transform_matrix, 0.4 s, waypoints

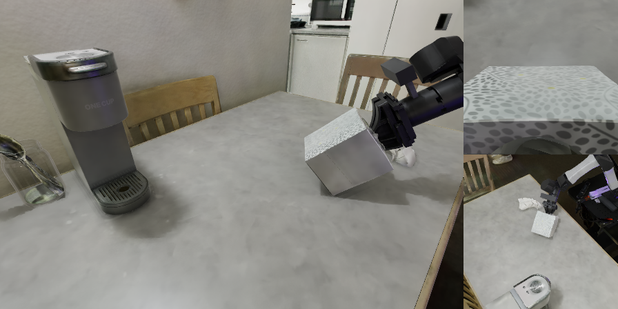R 495 -84 85, 70 45 -56, 51 -86 -4, 0. Camera 373 424 360, 62 -59 -52, -70 -71 -4
matrix: 0.496 0.513 0.700 0.495 0.257 -0.857 0.446 -0.084 0.829 -0.041 -0.557 0.085; gripper: 0.000

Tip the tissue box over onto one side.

matrix: 0.476 0.528 0.703 0.446 0.276 -0.849 0.450 -0.108 0.835 -0.020 -0.550 0.079
